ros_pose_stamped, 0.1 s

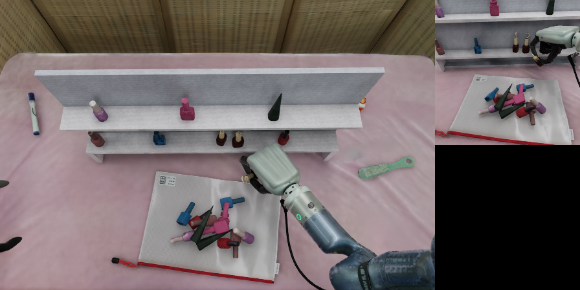R 431 -100 115, -12 60 -79, 84 48 24, 10, tips -25 97 107, -47 113 131, -43 80 86, -55 81 70, -70 83 57. L 313 378 228, 47 -55 -70, 87 12 48, 101, tips 10 69 140, 18 160 137, 25 80 89, 38 82 73, 54 83 61. Camera 222 -27 857, 36 1 -93, 2 -100 0
right_pose: {position: {x: 0.4311, y: -0.1000, z: 0.1150}, orientation: {x: -0.444, y: -0.835, z: -0.252, w: 0.205}}
right_gripper: {position: 0.0099}
right_thumb: {thumb_x: -0.0250, thumb_y: 0.0972, thumb_z: 0.1070}
right_index: {index_x: -0.0466, index_y: 0.1133, index_z: 0.1310}
right_middle: {middle_x: -0.0434, middle_y: 0.0803, middle_z: 0.0857}
right_ring: {ring_x: -0.0551, ring_y: 0.0813, ring_z: 0.0700}
right_little: {little_x: -0.0702, little_y: 0.0827, little_z: 0.0575}
left_pose: {position: {x: 0.3134, y: 0.3785, z: 0.2276}, orientation: {x: 0.661, y: 0.641, z: -0.026, w: 0.389}}
left_gripper: {position: 0.1010}
left_thumb: {thumb_x: 0.0100, thumb_y: 0.0686, thumb_z: 0.1401}
left_index: {index_x: 0.0177, index_y: 0.1601, index_z: 0.1375}
left_middle: {middle_x: 0.0251, middle_y: 0.0805, middle_z: 0.0892}
left_ring: {ring_x: 0.0385, ring_y: 0.0817, ring_z: 0.0726}
left_little: {little_x: 0.0540, little_y: 0.0827, little_z: 0.0614}

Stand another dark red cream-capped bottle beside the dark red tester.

right_pose: {position: {x: 0.4374, y: -0.1066, z: 0.1168}, orientation: {x: -0.520, y: -0.762, z: -0.322, w: 0.212}}
right_gripper: {position: 0.0000}
right_thumb: {thumb_x: -0.0251, thumb_y: 0.0972, thumb_z: 0.1072}
right_index: {index_x: -0.0466, index_y: 0.1134, index_z: 0.1310}
left_gripper: {position: 0.1004}
